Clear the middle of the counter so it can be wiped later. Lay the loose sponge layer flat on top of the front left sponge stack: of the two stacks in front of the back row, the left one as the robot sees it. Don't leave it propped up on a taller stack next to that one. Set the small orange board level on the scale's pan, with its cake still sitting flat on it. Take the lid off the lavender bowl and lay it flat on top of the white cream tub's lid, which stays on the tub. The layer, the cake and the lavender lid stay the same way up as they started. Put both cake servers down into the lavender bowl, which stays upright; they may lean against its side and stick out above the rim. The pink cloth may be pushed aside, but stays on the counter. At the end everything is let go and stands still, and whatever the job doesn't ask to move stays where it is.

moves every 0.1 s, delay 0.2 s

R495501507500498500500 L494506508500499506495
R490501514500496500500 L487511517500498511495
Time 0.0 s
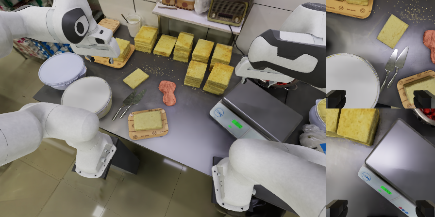C561 R595627343498600496598501480079e576537234 L430626377501600497599498484079e409538267

R485502521500494500500 L483516526500497515495
R485502523500494500500 L482516527500497515500
R485501523501494500500 L482515526500497516492
R484501522501494500500 L482515525500497516500
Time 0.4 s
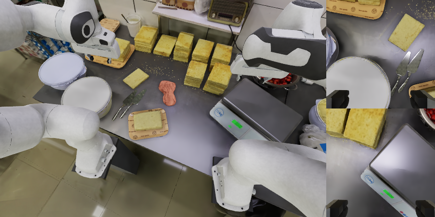C561 R592628348499600496599501486079e578536238 L425630382489599496598511486072e413536274

R484502522500494501500 L482515526500497516492
R484502522500494501500 L482515526500497516500
R485502523500494500500 L482515526500497516493
R485501522501494500500 L482515526499497517494
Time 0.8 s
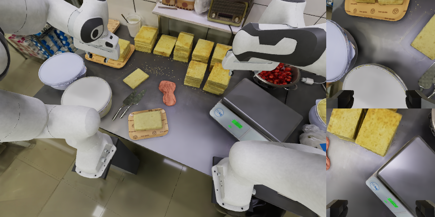C561 R585628358499600497600501496079e579533247 L417637393464593495593536491060e418533292

R485502522500494500500 L482515527499497517495
R485502523500494500500 L482515527500497516500
R484502523500494500500 L482515526500498516493
R484501523501494500500 L482515525500498516500
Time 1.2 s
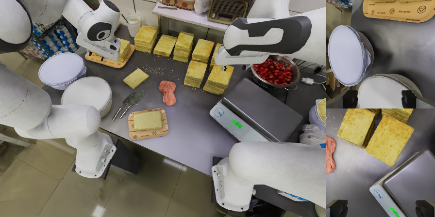C561 R578629366499600498600501505079e580532257 L409644403443582492582556494049e419534310

R486501522500494500500 L483515525500497517491
R485502522500494500500 L483516525500496518500
R485503523500494500500 L483517522500496519491
R485502522501494500500 L484517520500497519500
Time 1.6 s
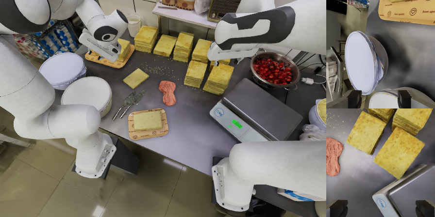C561 R572630375499600498599501514079e580531266 L401650412426566489567574496038e418539328

R486502522501494500500 L484517516500497519494
R485502522500494500500 L486516514500497518500
R485502523500494499500 L487517510500497518500
R485501523500494499500 L488516508500497519500
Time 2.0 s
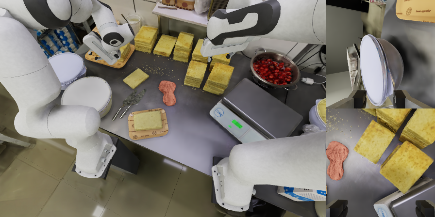C561 R565630384499600499597501523079e579532275 L395657419411544485545589499029e419549345

R492501513500497500500 L493510505500498512500
R493501511500497500500 L495508504500498509500
R493501512500496500500 L493505502501498510500
R489501515500496500500 L492509501500498512500
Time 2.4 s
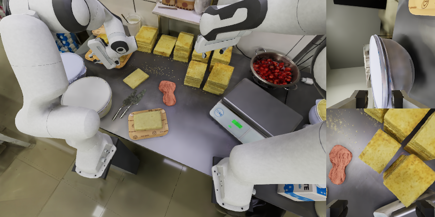C561 R560631391500600499596500529079e578533282 L391663421405524482525597499027e422559357

R494502510 L498511501500499507500
R497500506500498500500 L499504501500499505496
R497500506 L497500501500499505500
R495501508500498499500 L496505499500499506500
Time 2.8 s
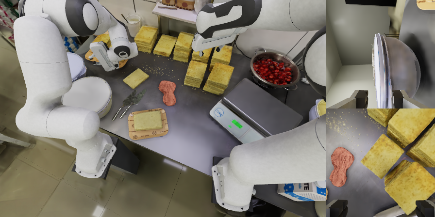C561 R557631395499600500594501533079e578534286 L388666421403512480512599500027e425565362

R495502508 L498508500500499506500
R495501507500498500500 L498505500500499506500
R496500506 L498504500500499506500
R497500505 L498504500500499504500
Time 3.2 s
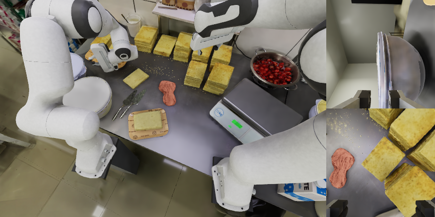C561 R556632397500600500593500536079e578535289 L387668421402505478505600500020e426569364

R498501503 L499502501
hold
hold
hold
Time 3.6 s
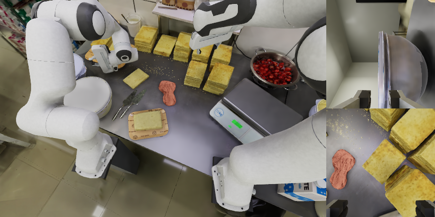C561 R555632399500600500593500537079e577535290 L386669421403500477500600500020e427572366

hold
L489500500
L478500500
L474501499
L479500497
L485499497
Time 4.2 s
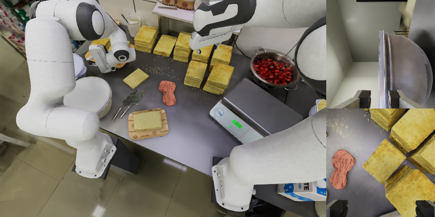C561 R555632399500600500593500537079e577536290 L381669421403500477500600500020e425571366

L485500497
L488501498500501500491
L494501499500501500491
L499500500501501500490
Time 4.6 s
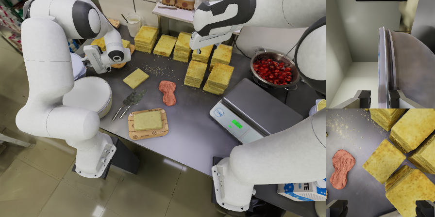C561 R555632399500600500593500537079e577536290 L375668420403500477500600500019e423570365

hold
L498500499500500500491
L499500499500500500494
L499500500500500500495
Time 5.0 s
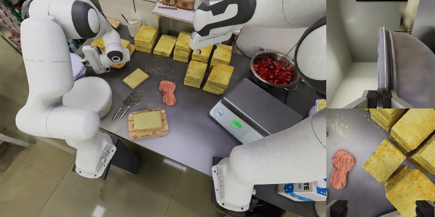C561 R555632399500600500593500537079e577536290 L374669419403500477500600500005e422570365

L499500501500500500495
L499500501500500500495
L499494500
L499488500
L500482500
L500481500
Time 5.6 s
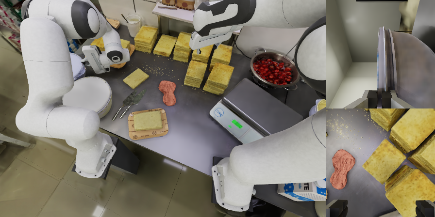C561 R555632399500600500593500537079e577536290 L373668419403500477500600500005e422569365

L500490499
L500497499
hold
hold
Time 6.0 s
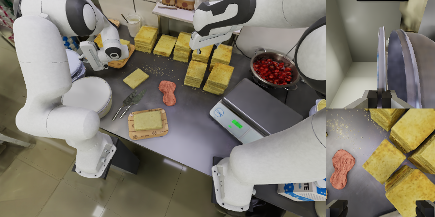C561 R555632399500600500593500537079e577536290 L373662419403500477500600500005e422565362

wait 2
L510500493500497500495
L519500486500494500495
L529499480500491500495
L530498480500491500495
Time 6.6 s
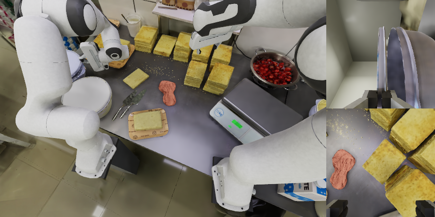C561 R555632399500600500593500537079e577536290 L375662418403500475500600500005e423565362

L527498479500490500495
L527499479500490500495
L528500479500490500495
L529500480500490500495
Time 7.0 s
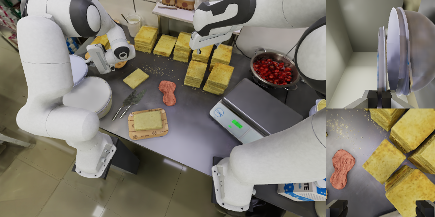C561 R555632399500600500593500537079e577536290 L387662409407500462500600500005e427565361

L528500480500490500495
L528501480500489500495
L528501480500489500495
L529502480500488500495
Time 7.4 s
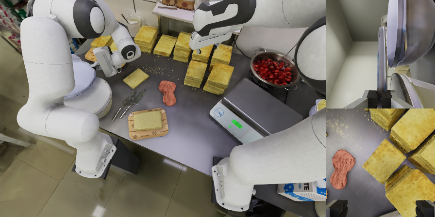C561 R555632399500600500593500537079e577536290 L398662401414500450500600500005e430566361

L528502481500488500495
L525502484500489500495
L518502489500493500495
L512506491500495500495
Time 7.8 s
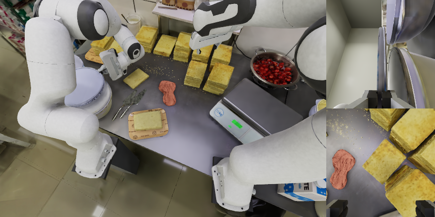C561 R555632399500600500593500537079e577536290 L410662393423500436500600500005e432568362

L509509493500496500495
L507511494499496500495
L506509496
L506505496500498500495
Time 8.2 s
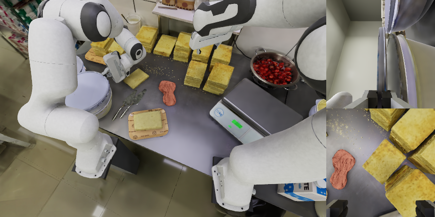C561 R555632399500600500593500537079e577536290 L414665389427500431500600500005e433570363

L504505498
L502506499
L500508500
L500508500
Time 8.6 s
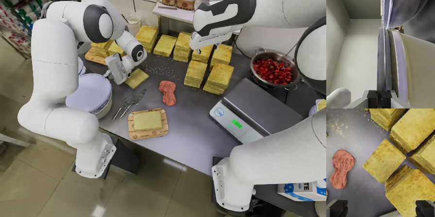C561 R555632399500600500593500537079e577536290 L416668388429500430499600500005e434572364

L500504500
hold
hold
hold
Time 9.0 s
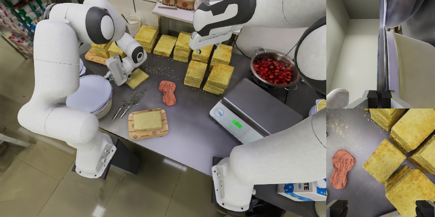C561 R555632399500600500593500537079e577536290 L416670388429499430499600500005e434574365

L501499500500499500517
L501499500500499500517
L501500501500500500516
hold
R489504500501498500500 L507500507
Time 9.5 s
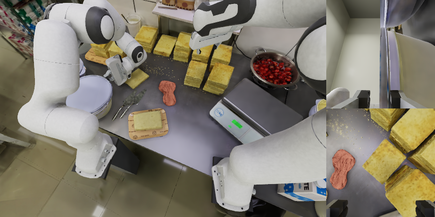C561 R555632399500600500593500537079e577536290 L416670388429499429499600500023e434574365

R477509500501496501500 L514499514
R468513499502495501500 L517499519503499495500
R468514499502495501500 L516500518506497491500
R470512499503495501500 L508499514508496488500
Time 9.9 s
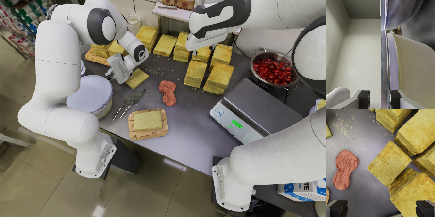C561 R548634399499600501592501540079e576536291 L419670391429501430501600501022e435574365

R469513499502496501500 L504498510508496487500
R469514500502496501495 L504500508509497487500
R469513500502495501495 L505500507509497487500
R468512501503495501500 L505499509509497487493
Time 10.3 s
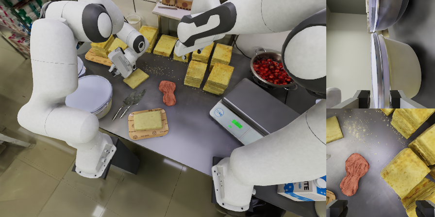C561 R535639398496600503588502547077e574538295 L423669398434521427517598513022e433571364

R469512500503496501500 L505500509509496487493
R469513500503496500500 L505500509509496487500
R469514500502495500500 L505500508509497487500
R468513500502495501500 L505499508509497487496
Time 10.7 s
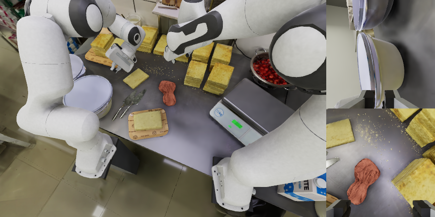C561 R522644398494600506585502553072e571540299 L426669402444542429534590527012e428564360

R468513501502495501500 L505499508509497487500
R470513501503496501496 L505500509508497487495
R469514501503496501500 L506500509509497487500
R469515501502496501500 L506501509509496487500
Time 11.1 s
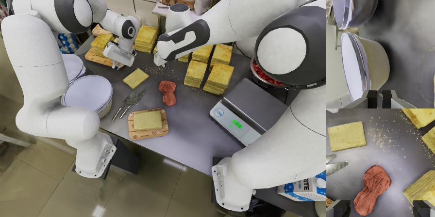C561 R508650397492599508581502559072e567543305 L428668406457560433548578540006e424558355

R470517501502496501500 L505501509509496487500
R471518502502496501500 L505504509508497487500
R472519502502496501500 L507507510509497487500
R472521503502496500500 L508509509509497487494
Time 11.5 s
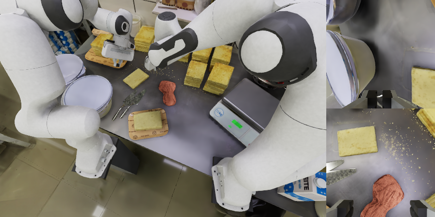C561 R496657397489599510577502564065e562548310 L430668411473575440559562552006e420554352

R473521504503496500500 L507510510509497487494
R475523503502497500500 L507512510509497487500
R475524503502497501500 L507514511509496487500
R477525505502497501500 L508516511509496487500
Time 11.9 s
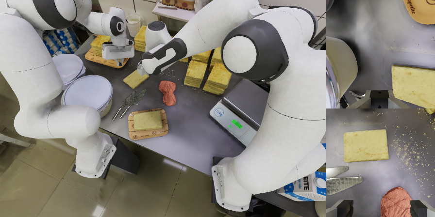C561 R484665398488599511573501568065e556555316 L433672415490586450566543561000e417552350

R477526505502497501500 L508517512509497487500
R487515503 L505512507505498492500
R489513504 L505512506505498493500
R491513503502499499500 L506512508505499492500
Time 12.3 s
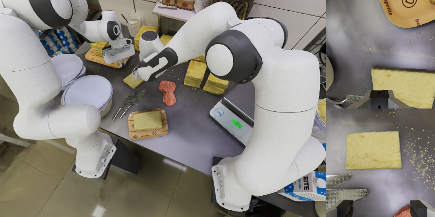C561 R476675399486598512570502571065e551563321 L436677420507591460569525568000e414552350

R487518503 L506515508506498491500
R491512502 L502511504503499495500
R495506503501499500500 L503507504503499496500
R497506502 L504506504502499496500
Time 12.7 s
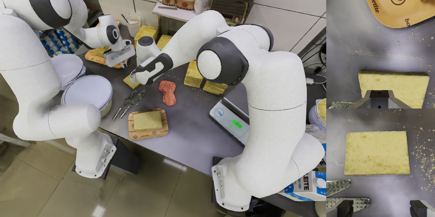C561 R471682399486598513569501572065e547569324 L437682423518593467569512572000e412554353

R494510501 L503508504503499496500
R494508502 L501508503502499497500
R495505502501499500500 L503505503502499497500
R496505501 L503505503502499496500
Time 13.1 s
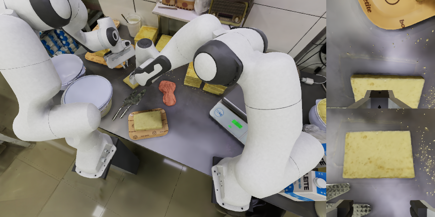C561 R469685400485598513569501572065e546572325 L438685424523593471568506573000e411556354

R496507501 L502506503502499497500
R496506501 L502506502502500497500
R498503502 L502503502
L501502501
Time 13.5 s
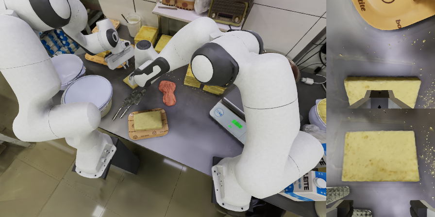C561 R467687400485598513568501573065e545574326 L439686425527593473568502574000e410556355

hold
hold
hold
hold
hold
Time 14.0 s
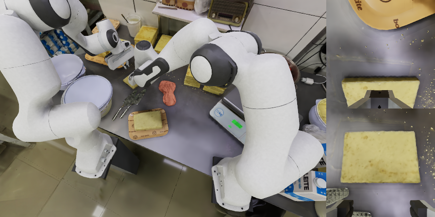C561 R467687401485598513568501573065e544574326 L439687426528593474568500574000e409557355

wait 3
R499512500 L500512499
R498523500 L501524499
R496530501 L501531498
R496526503 L501527499
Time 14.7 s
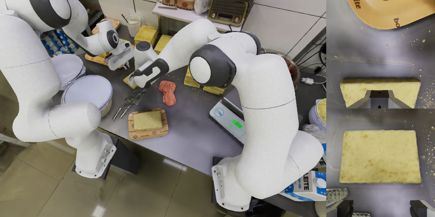C561 R467690401485598513568500573065e544576326 L440690425528592474568500574000e409558356

R494515506 L504516497
R493510507 L506510495
R491505509 L509505492
R490502509 L509502491
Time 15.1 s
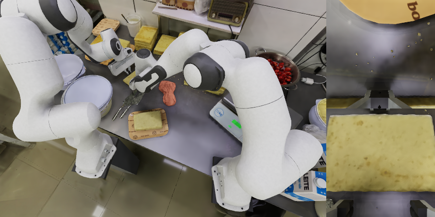C561 R465700402485598514568500573065e541584329 L441699424528592474568500573000e409564361

R494500506 L506500493
R495499504 L505500494
R496499503 L505500493
R496493503 L505495493
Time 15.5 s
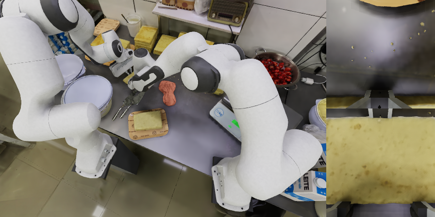C561 R463701404487598513568500573065e539587329 L442700423528593475568499574000e410564361

R496488503 L505489493
R496483503 L506484493
R497481502 L506484492
R497488502 L506492492
R497494502 L506498492
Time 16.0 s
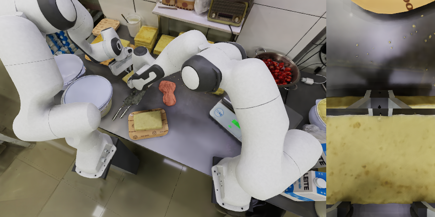C561 R463697404487598513568499573065e540585329 L442696424527593476568499574000e410561359

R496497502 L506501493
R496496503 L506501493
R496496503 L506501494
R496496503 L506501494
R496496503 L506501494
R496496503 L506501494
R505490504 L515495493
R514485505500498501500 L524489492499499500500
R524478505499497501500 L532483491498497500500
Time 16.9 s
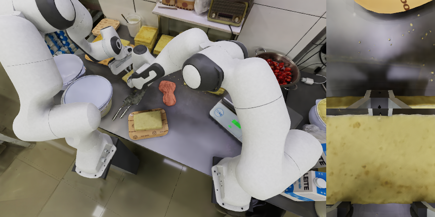C561 R463696404487598513568500573065e541583328 L443695423528593476568499574000e411560358

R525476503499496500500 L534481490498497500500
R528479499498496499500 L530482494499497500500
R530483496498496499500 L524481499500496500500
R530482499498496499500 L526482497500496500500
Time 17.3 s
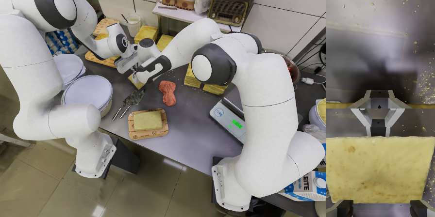C561 R473688406487598512565499576065e547576328 L455688421529592475565500576000e415557355

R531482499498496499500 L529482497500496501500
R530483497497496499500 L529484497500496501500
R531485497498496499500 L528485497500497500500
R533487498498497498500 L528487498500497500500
